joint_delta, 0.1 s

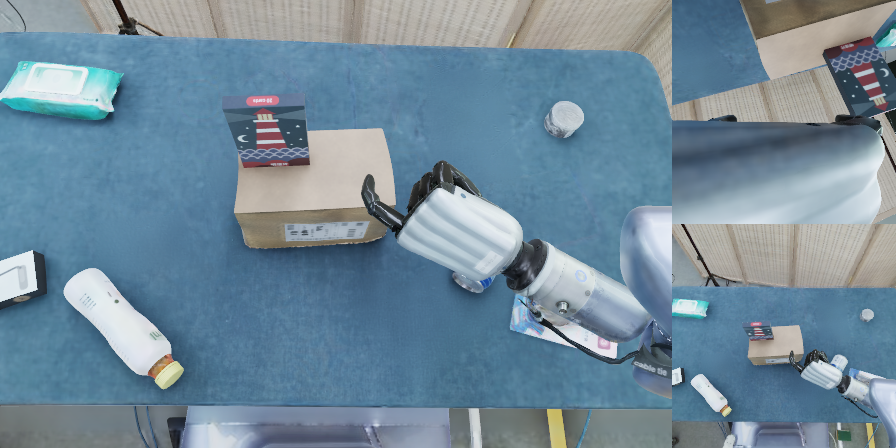R joints 79 -86 -52 -90 -74 124 -60, 396 -97 283, 77 23 -60, -6 96 29, 95, tips -15 79 127, -23 162 129, -26 82 77, -42 82 68, -57 81 56. L joints 15 -93 -74 -67 177 11 -75, 322 529 60, 21 -54 -82, 92 39 -2, 87, tips 9 77 129, 23 154 139, 34 77 102, 40 80 69, 56 80 59. Camera 148 7 758, 38 -3 -92, 2 -100 4

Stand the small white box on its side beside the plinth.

R469511529508469480493506t500501500 L498483491511500507521506i500499500
